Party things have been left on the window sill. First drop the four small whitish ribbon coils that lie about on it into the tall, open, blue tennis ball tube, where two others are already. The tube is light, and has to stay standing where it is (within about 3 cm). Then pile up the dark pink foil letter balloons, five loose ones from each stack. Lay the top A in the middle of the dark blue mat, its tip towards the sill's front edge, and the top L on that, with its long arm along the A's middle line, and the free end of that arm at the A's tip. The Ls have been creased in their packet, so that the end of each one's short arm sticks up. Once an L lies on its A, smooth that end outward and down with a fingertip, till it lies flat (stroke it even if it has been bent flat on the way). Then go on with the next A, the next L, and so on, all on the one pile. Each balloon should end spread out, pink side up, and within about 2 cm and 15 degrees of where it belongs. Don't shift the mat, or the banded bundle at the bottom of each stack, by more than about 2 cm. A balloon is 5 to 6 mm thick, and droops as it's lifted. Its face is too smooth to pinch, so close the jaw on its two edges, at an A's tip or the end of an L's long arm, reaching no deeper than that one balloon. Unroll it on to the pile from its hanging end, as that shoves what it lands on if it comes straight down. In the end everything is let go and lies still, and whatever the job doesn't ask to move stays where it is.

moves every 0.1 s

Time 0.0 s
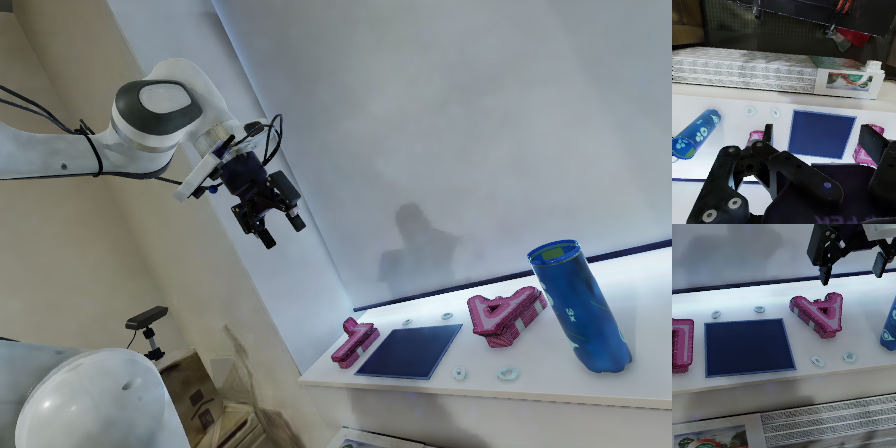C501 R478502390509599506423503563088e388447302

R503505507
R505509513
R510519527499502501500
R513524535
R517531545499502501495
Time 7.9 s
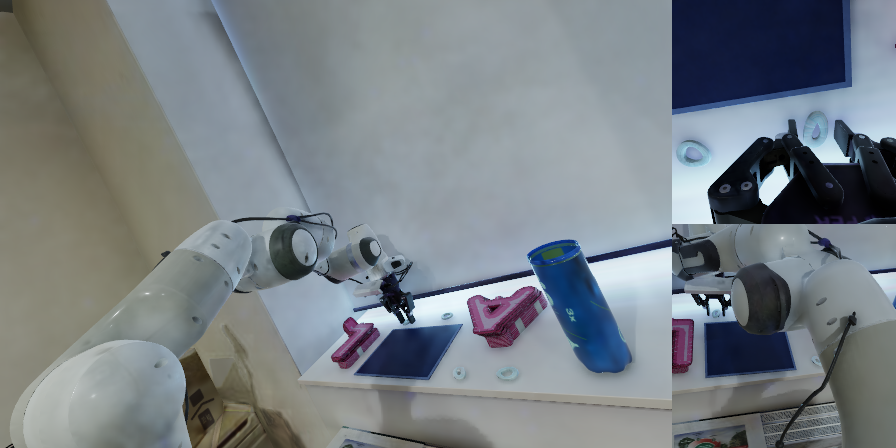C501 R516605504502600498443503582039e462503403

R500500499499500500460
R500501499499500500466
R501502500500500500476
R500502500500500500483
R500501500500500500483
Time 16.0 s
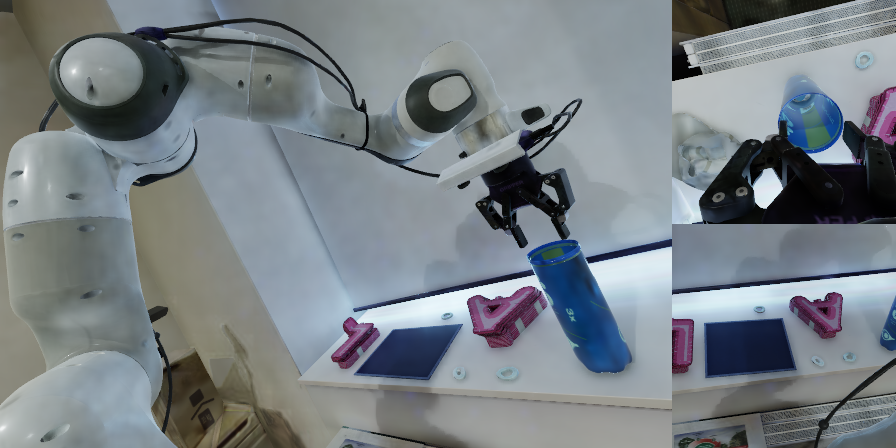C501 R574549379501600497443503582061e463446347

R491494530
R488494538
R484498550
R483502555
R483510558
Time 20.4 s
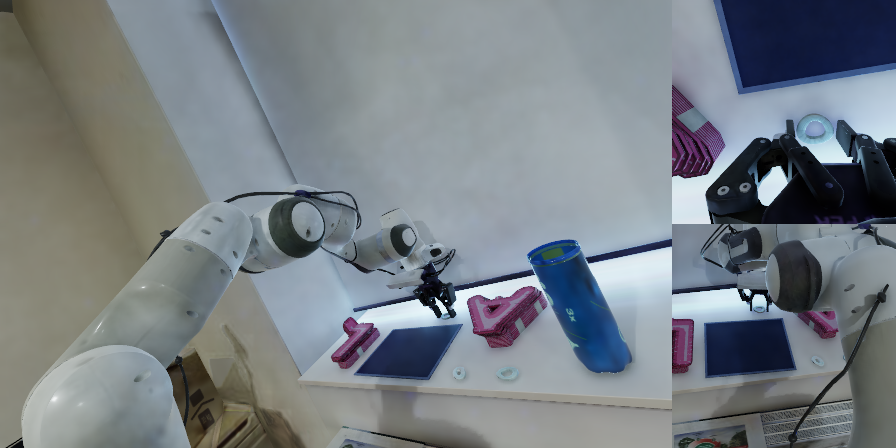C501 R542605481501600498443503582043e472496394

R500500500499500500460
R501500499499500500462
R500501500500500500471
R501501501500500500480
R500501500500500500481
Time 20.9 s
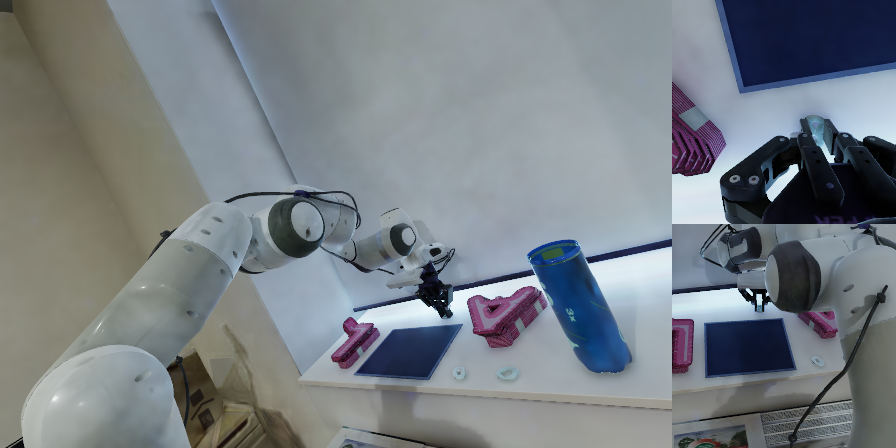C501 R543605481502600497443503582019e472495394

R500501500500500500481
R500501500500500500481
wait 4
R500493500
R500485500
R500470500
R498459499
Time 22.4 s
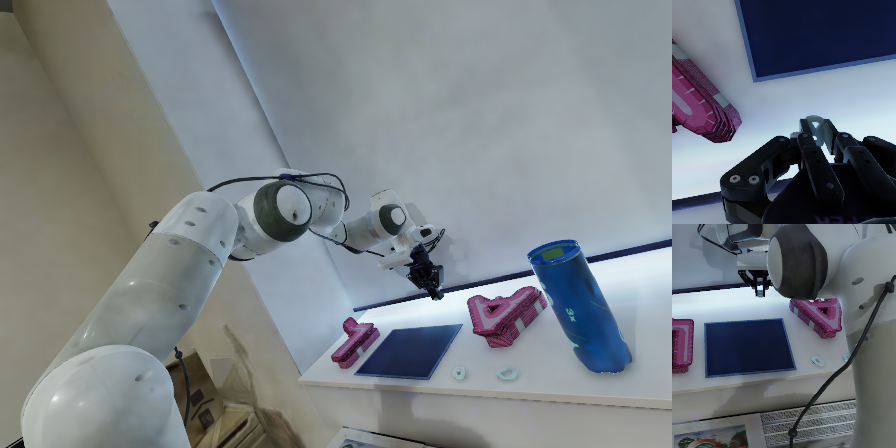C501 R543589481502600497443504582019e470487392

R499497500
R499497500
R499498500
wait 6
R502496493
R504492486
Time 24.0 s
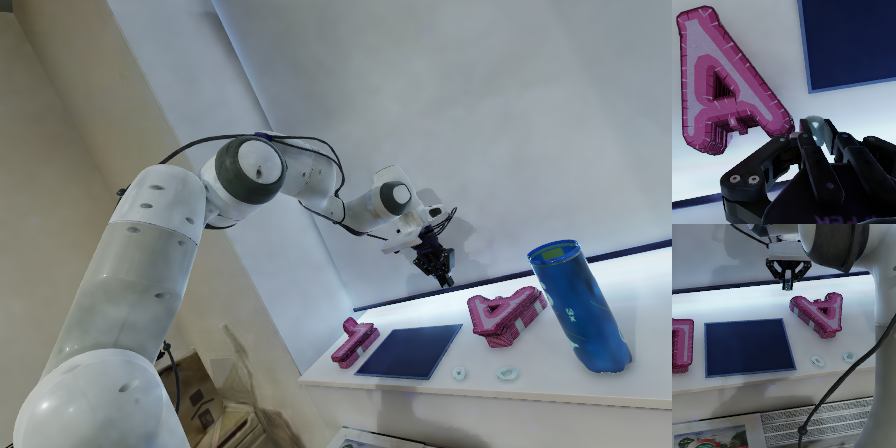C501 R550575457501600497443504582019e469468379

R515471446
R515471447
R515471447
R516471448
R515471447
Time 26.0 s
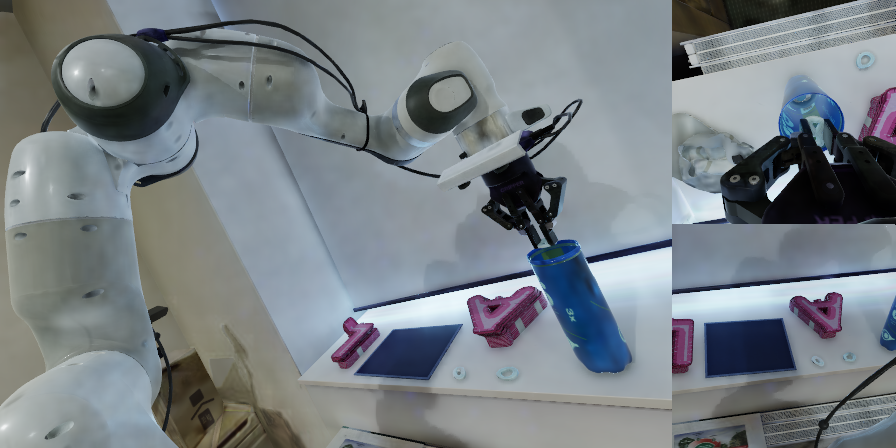C501 R574550377502600497443503582019e463446347

hold
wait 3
R501500500500500500540
R501500500500500500540
R500500500500500500540
R500500500500500500532
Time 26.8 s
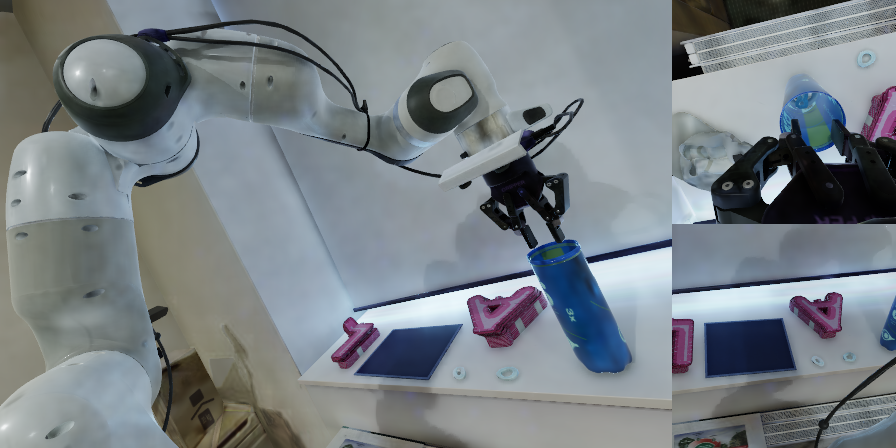C501 R575550377502600497443503582042e463447348

R500499500500500500523
R500499499500500500514
R500500500500500500505
hold
hold
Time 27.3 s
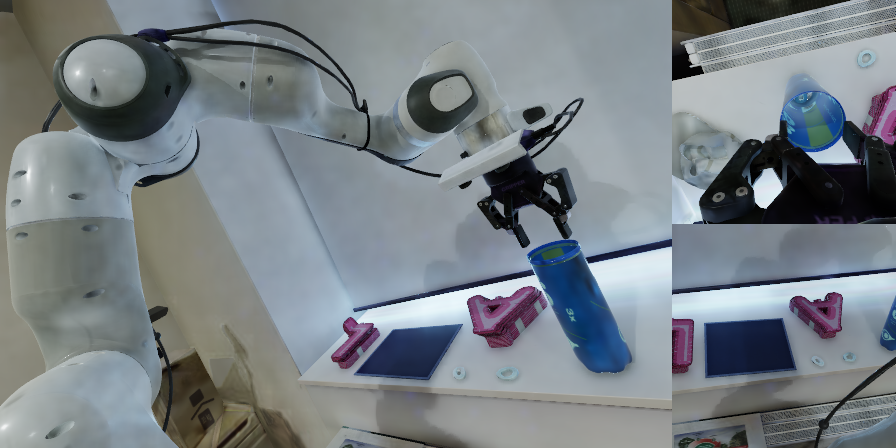C501 R575550377502600497443503582061e463447348

hold
hold
hold
hold
hold
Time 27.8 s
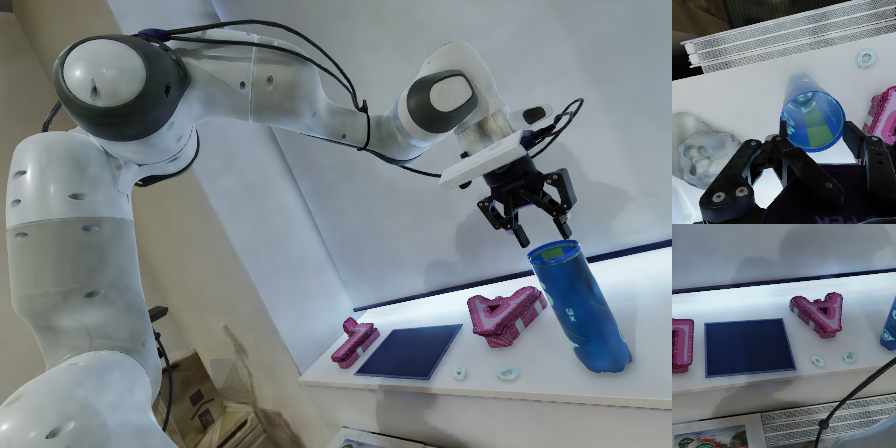C501 R575550377502600497443503582061e463447348

hold
hold
hold
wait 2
R494498504
R488496508
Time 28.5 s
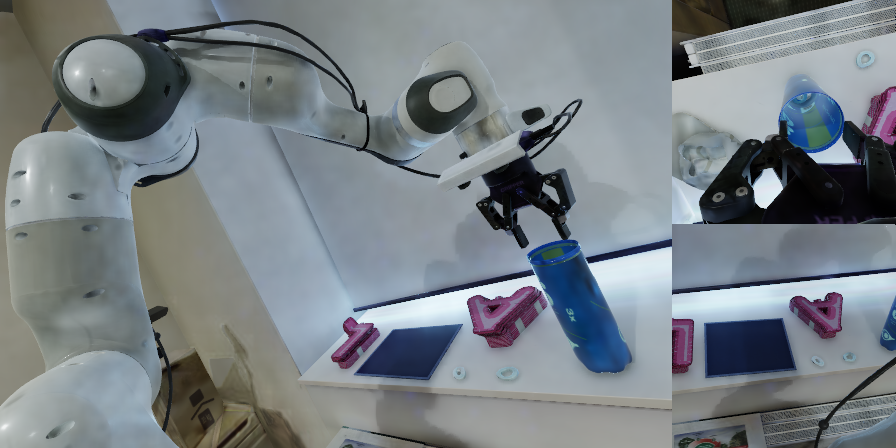C501 R573550378501600497443503582061e462446348

R477494516500499500500
R471494520500498500500
R462497525500497499500
R456498529500497499500
R453505530499497499500
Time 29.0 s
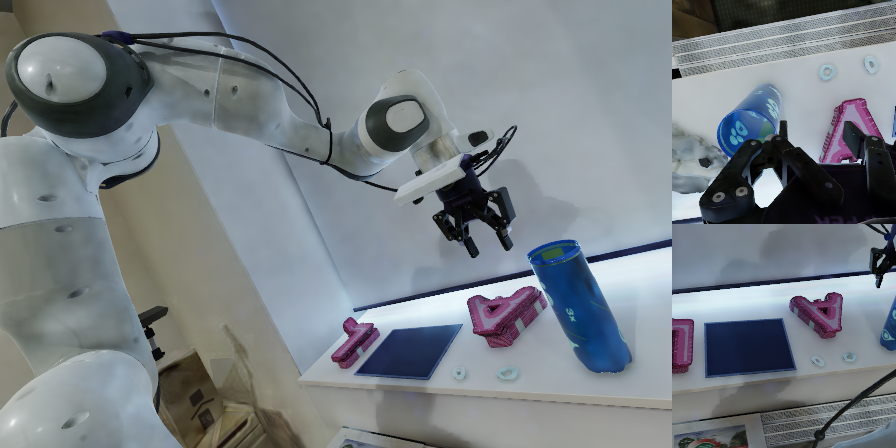C501 R555548391501600498439503579061e451441347

R454510530499496499500
R459524527500496499500
R462532525500497500500
R468540522500497500500
R472543521500496499500
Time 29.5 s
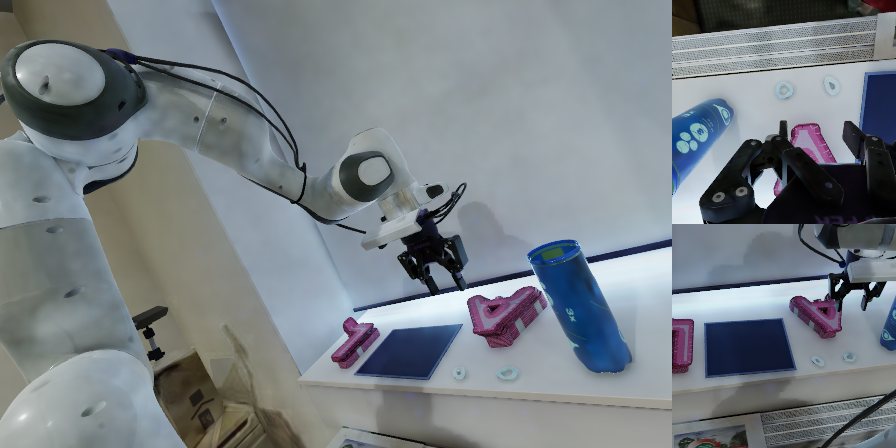C501 R534563405501600498434502575061e446439349

R476545518500497499500
R479545515499497499500
R484537513
R487532511500498499500
R491520507
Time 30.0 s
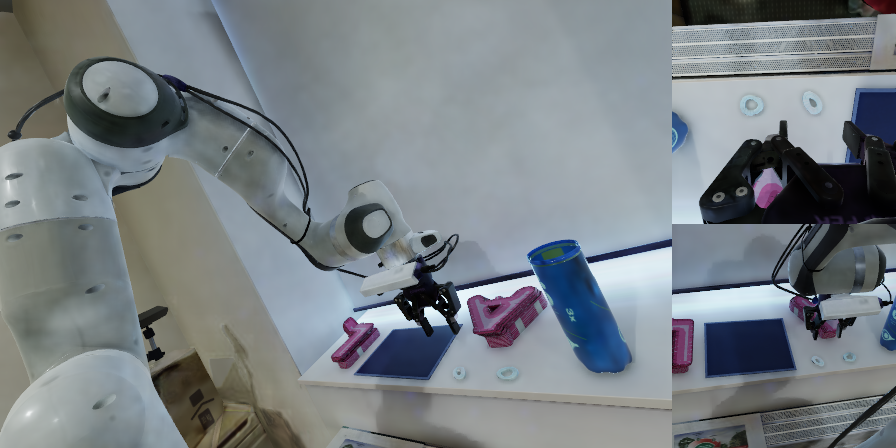C501 R524583412502600498430503572061e452443356

R495514504
R499505502
R500502501
hold
hold
R500506501
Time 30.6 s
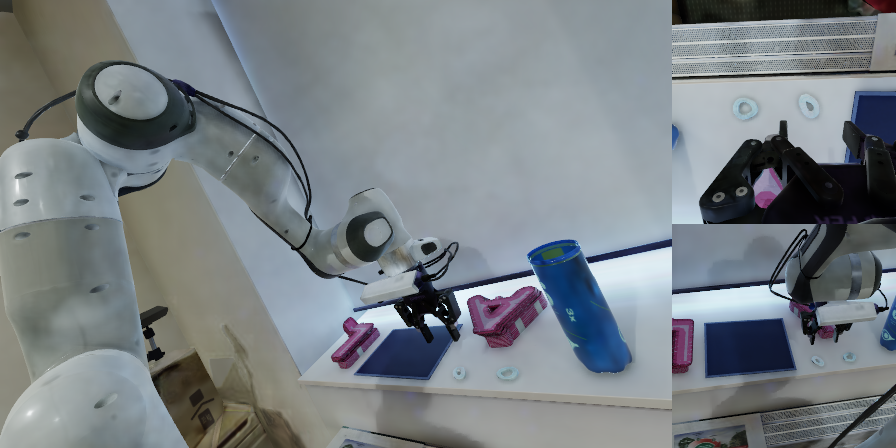C501 R523585412502600498430503572061e453444357

R500513501
R499526502
R499533502
R500534502
R501530501
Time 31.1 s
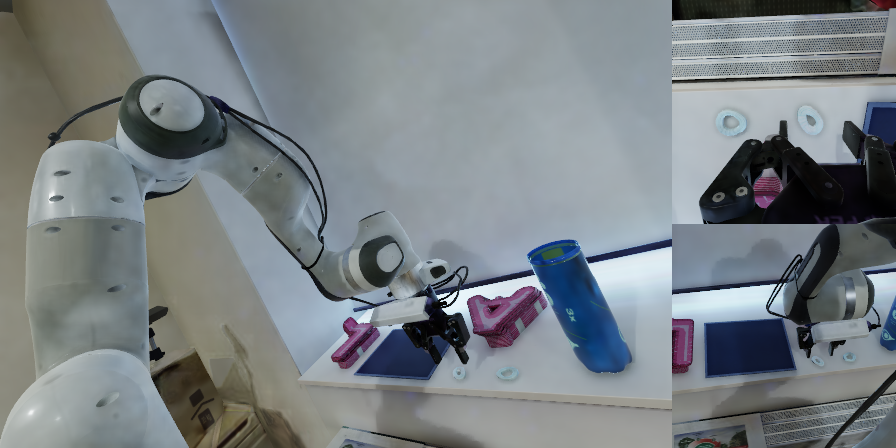C501 R522599413502600498430503572061e460449362

R502520501
R501513501
R501507501
R501506500
R502504500500499500460
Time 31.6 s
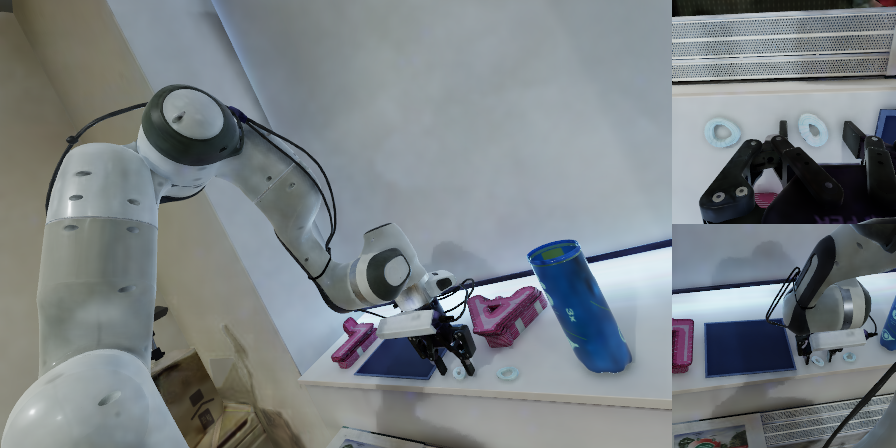C501 R522605413502600498430503571059e463453365

R502501500500499500460
R501499500500500500460
R500500500500500500460
R500501500500500500462
R500501499499500500471
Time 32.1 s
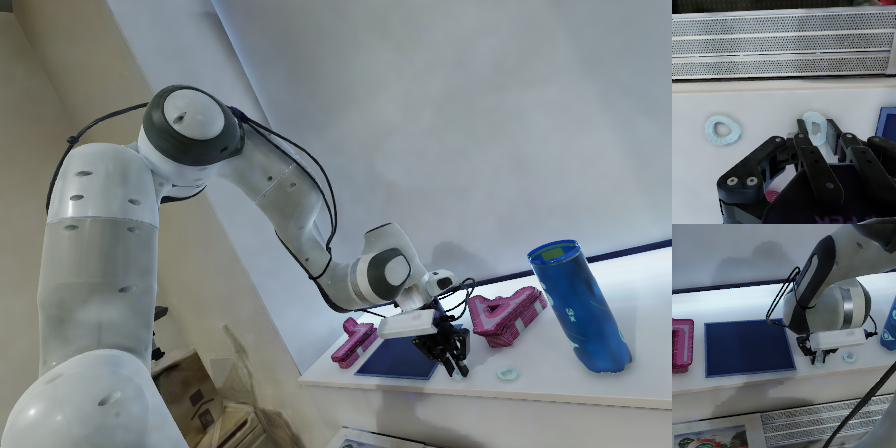C501 R523605413502600498430503571025e463453365

R500501499499500500475
R500501499500500500476
R500501499500500500476
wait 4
R500493499
R500486499
R500470500
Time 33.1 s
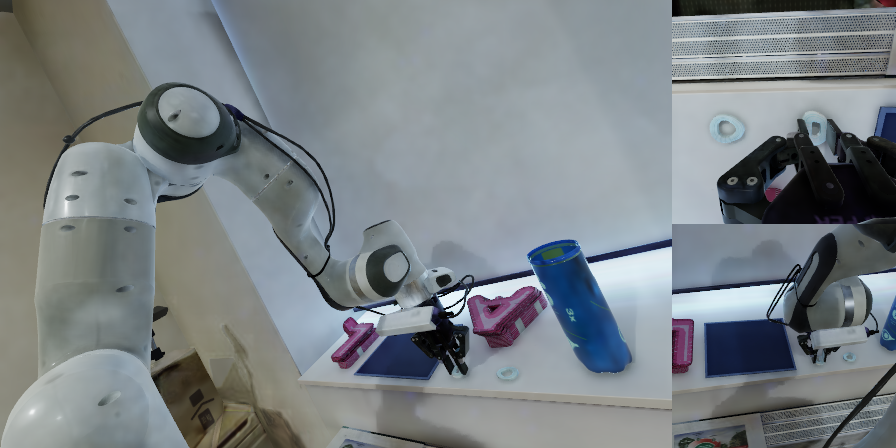C501 R523602413503600497430504571025e462451364

R499460501
R498464501
R498474500
R499489501
R499495502
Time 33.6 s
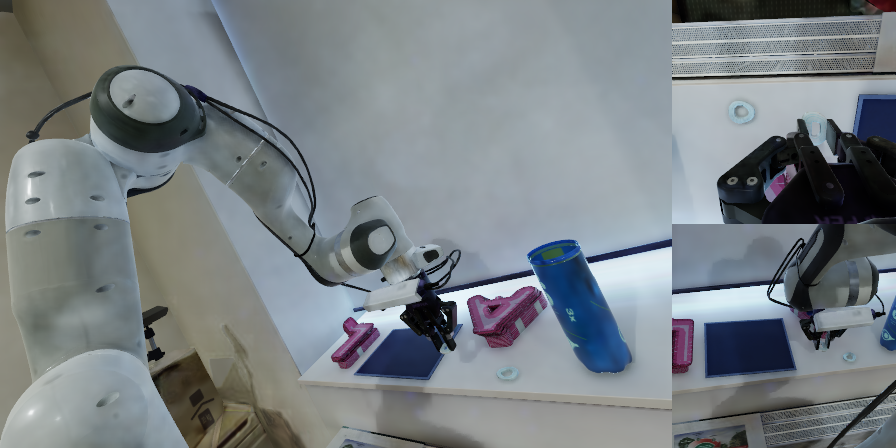C501 R523589413502600497430504571025e455445359

R499499502
R499499502
R500498502
R500498501
hold
hold
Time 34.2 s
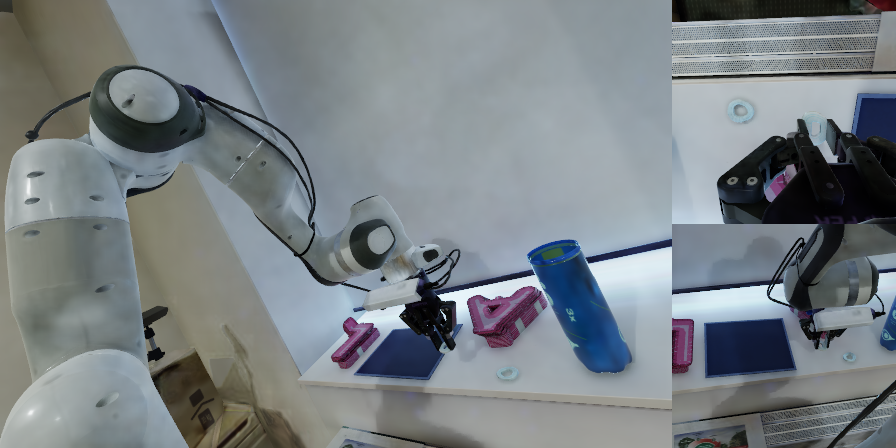C501 R523589413502600498430503571025e454445358

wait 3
R503493498
R506487496
R511474492
R514467490
R519457487
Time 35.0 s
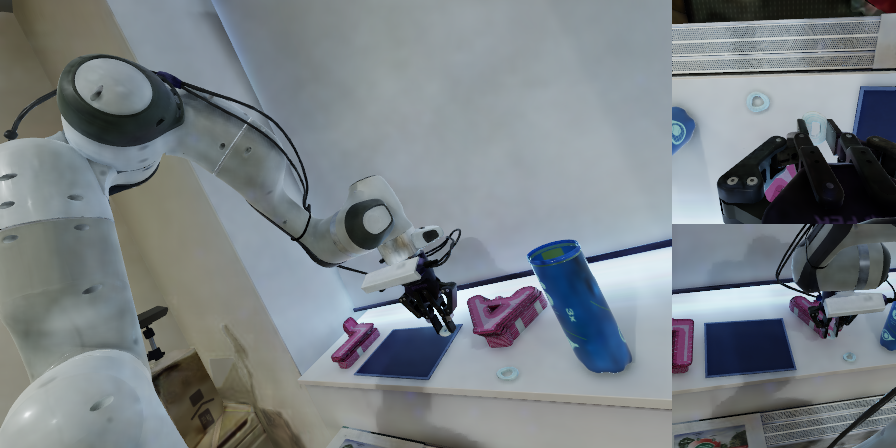C501 R528577410503600498430503571025e450442354

R522452485
R526451482
R528453480
R533459477
R537463475
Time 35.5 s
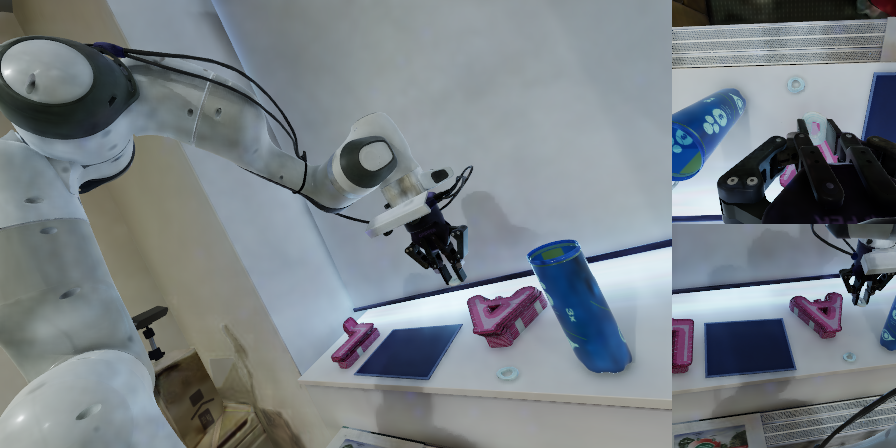C501 R543553399503600498430504571025e446439347

R543476471
R547486469
R549499468
R548501469
R540503475
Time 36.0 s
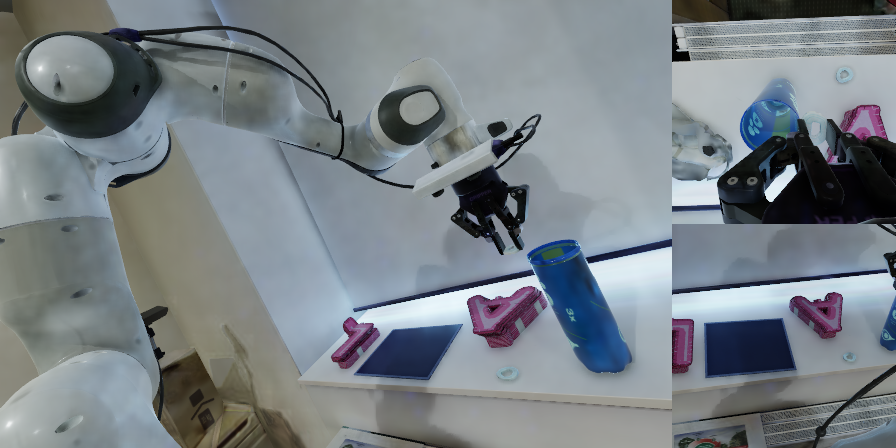C501 R566548382503600498430503571025e456443347

R533504480
R522505487
R516504491
R507502496
R503501499
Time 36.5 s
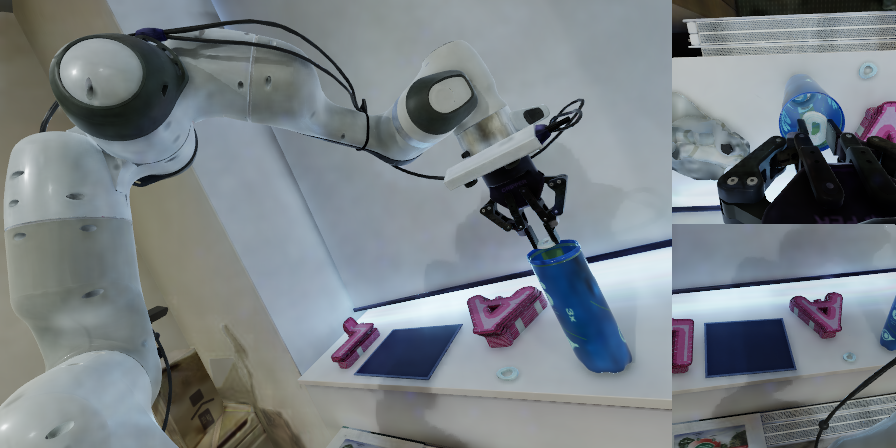C501 R574550377502600498430503571025e463446347

hold
hold
R501500500500500500536
R501500500500500500536
R501500500500500500536
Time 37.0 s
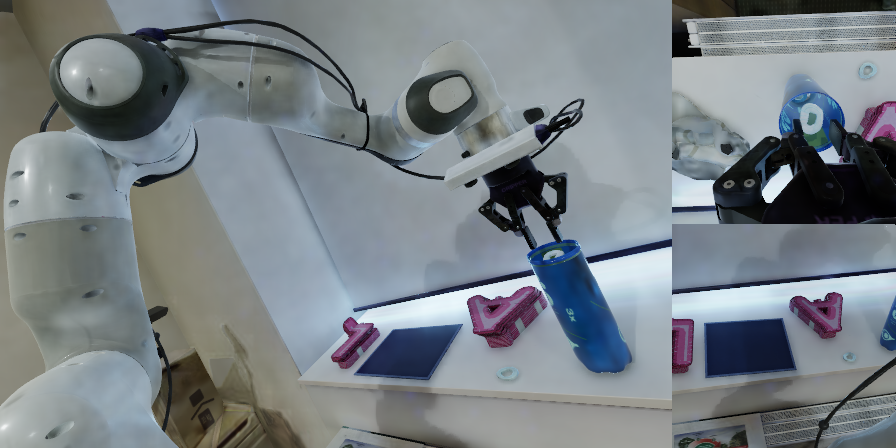C501 R574550377502600498430503571038e463446347

R501500500500500500527
R500500500500500500518
R500500500500500500509
hold
hold
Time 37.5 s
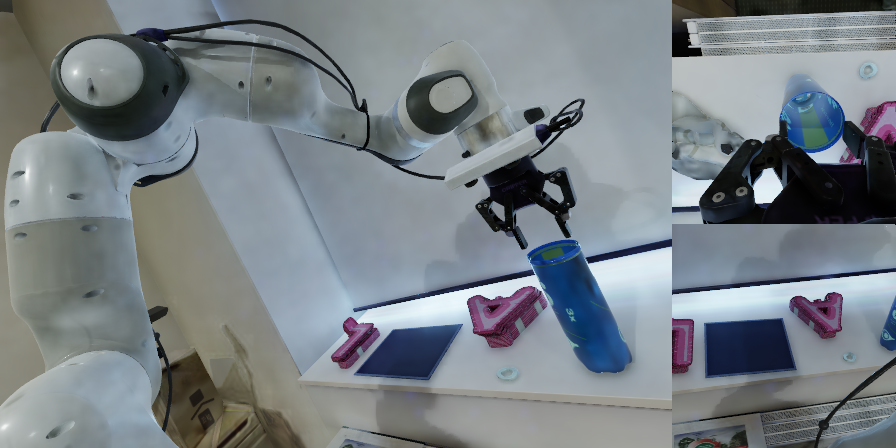C501 R575550377502600498430503571061e462446347

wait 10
R495494503
R491489505
R477485512
R468486517
R457493524
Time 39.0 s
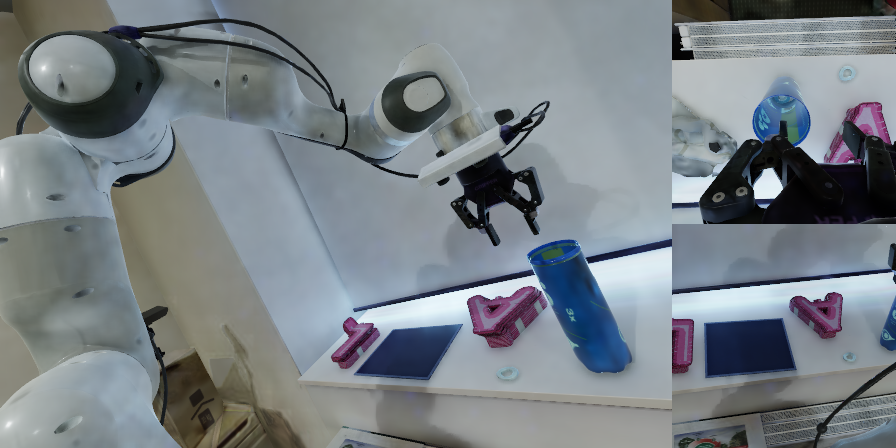C501 R564544383502600498430502571061e455442347

R454498526
R458515522
R464526519
R474544513
R479553512
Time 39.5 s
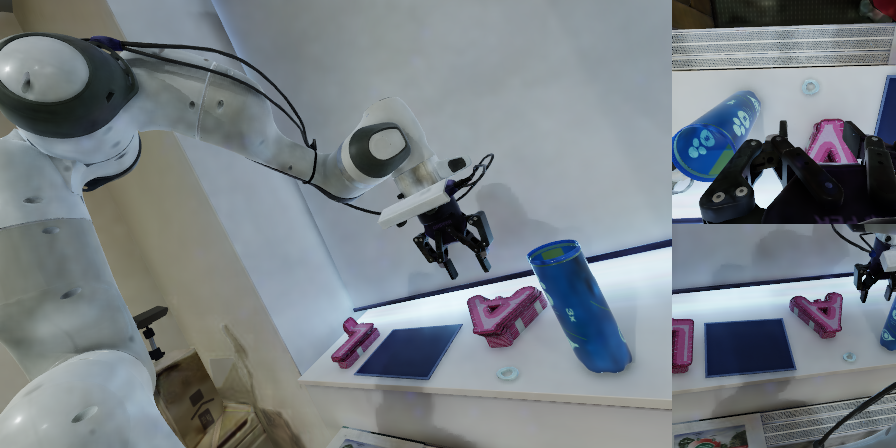C501 R545557394501600498430502571061e448439347

R487558508
R493557506
R497547504
R497540503
R498526502
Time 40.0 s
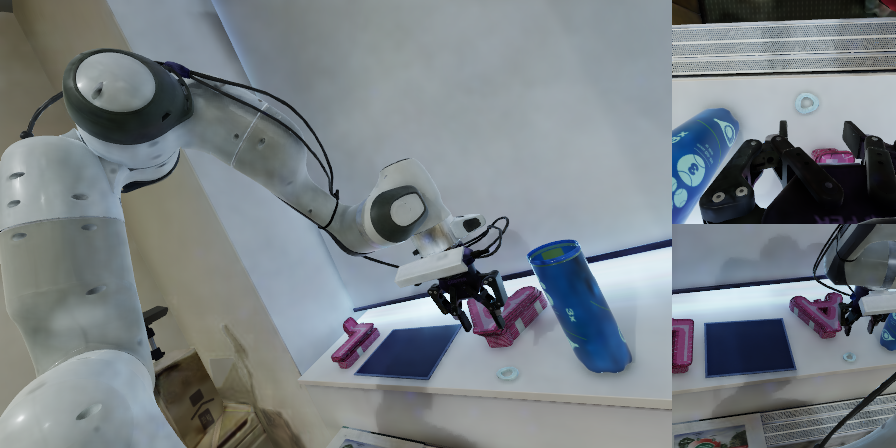C501 R541582396502600498430503571061e457444353

R499518502
R500506501
hold
hold
hold
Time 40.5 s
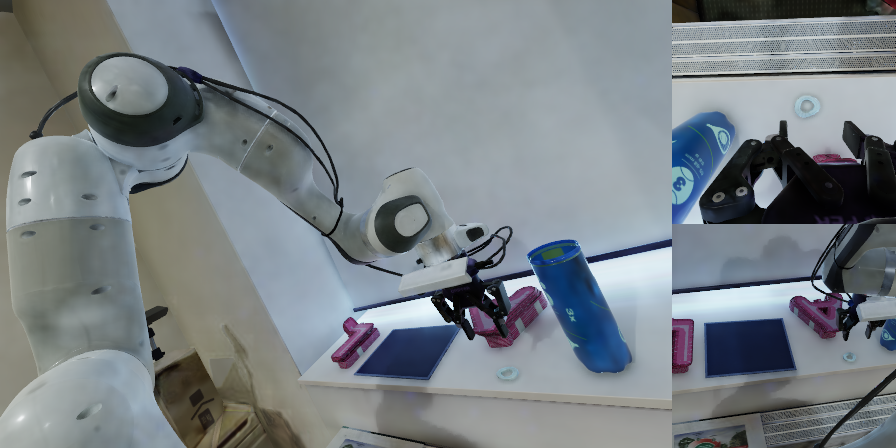C501 R541585396502600498430503571061e459446354

R500506501
R500513501
R500527500
R501534500
R501535500
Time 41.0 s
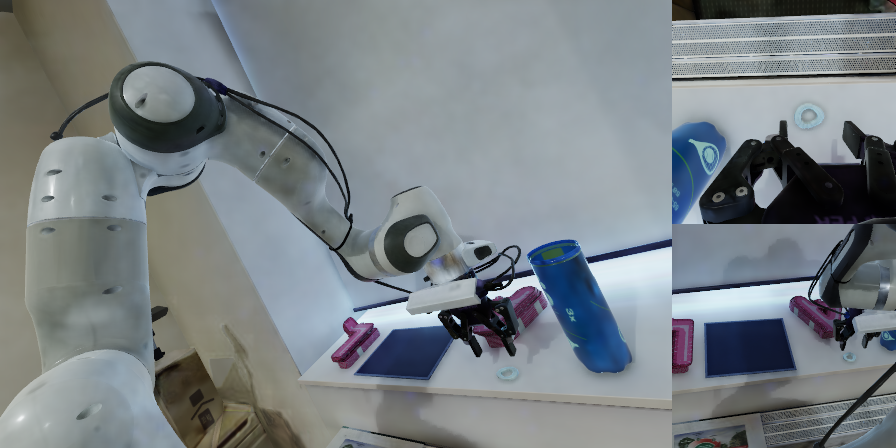C501 R540596396502600498430503571061e464450357

R502530501
R502520501
R502514501
R501508501
R501506501
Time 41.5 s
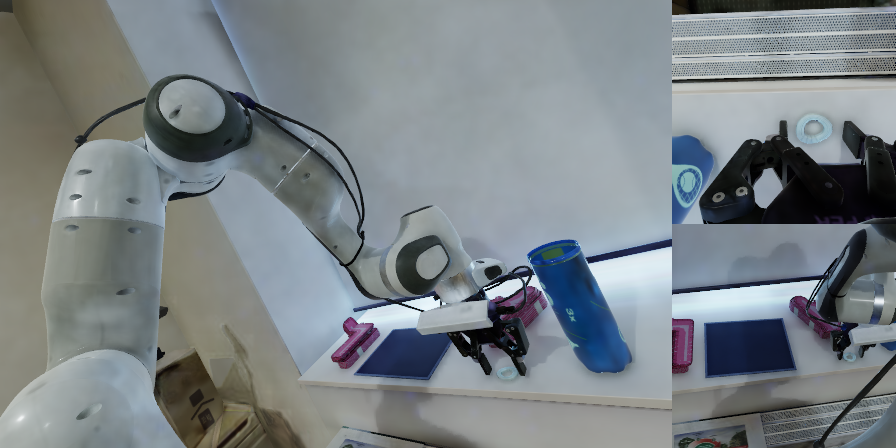C501 R541605396502600498430503571061e469455360

R501503501500500500460
R501501500500500500460
R501501500500500500460
R500501500500500500460
R500501500500500500462
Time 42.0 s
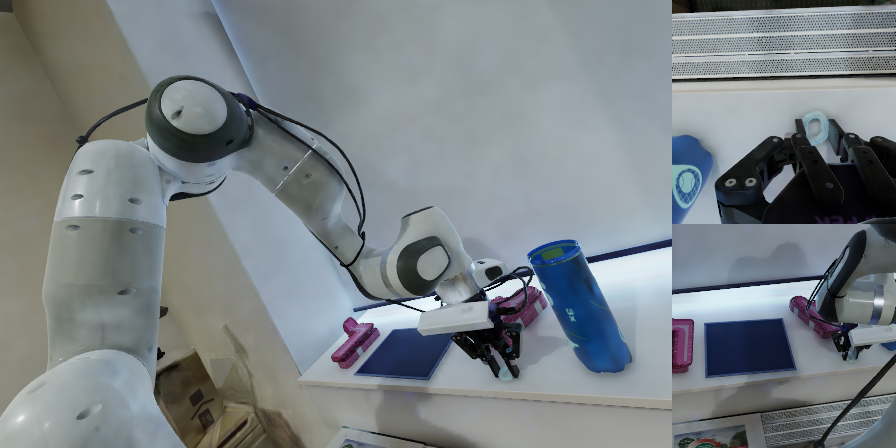C501 R541605397502600498430503571026e469455360

R499499500500500500471
R499499500500500500478
R499499500500500500478
R499500500500500500478
hold
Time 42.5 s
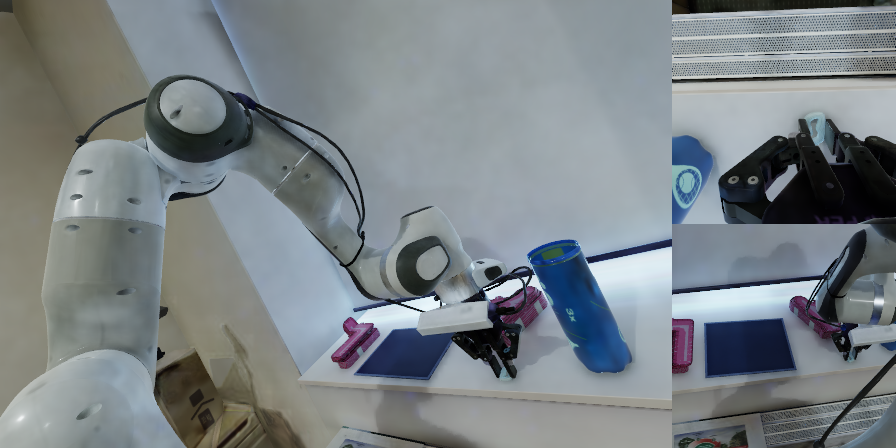C501 R541605396502600498430503571022e469454360

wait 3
R500492500
R500484500
R499471500
R499464499
R498468499
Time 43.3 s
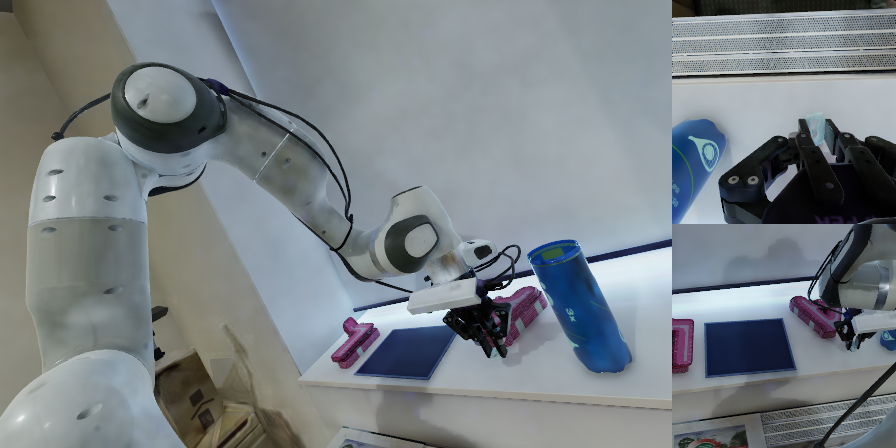C501 R541592397503600498430503571022e463449357

R498476499
R499491499
hold
hold
hold
